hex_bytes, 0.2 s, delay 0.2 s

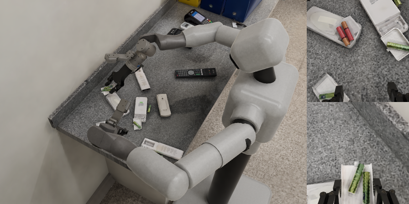R -202 1094 984, -68 64 -35, -46 -1 89, 44. L -150 1100 768, 9 73 68, 90 24 -38, 62. Camera 1169, 0 77 63, 100 0 0

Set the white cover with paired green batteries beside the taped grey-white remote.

88F76E8A87B78068487C182084F7F179D7E189520D
